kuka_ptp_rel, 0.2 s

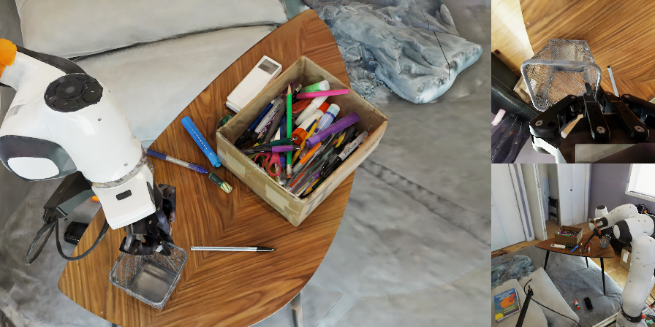R joints 18 7 -34 -115 -9 138 20, 619 -190 104, 23 -26 -94, 48 87 -12, 6. Camera 726 -559 1106, 3 45 -89, 100 -6 0

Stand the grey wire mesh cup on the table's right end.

PTP_REL {A1 0.07, A2 0.36, A3 -0.03, A4 -0.40, A5 -0.15, A6 0.70, A7 0.36}
GRIP(0.0)
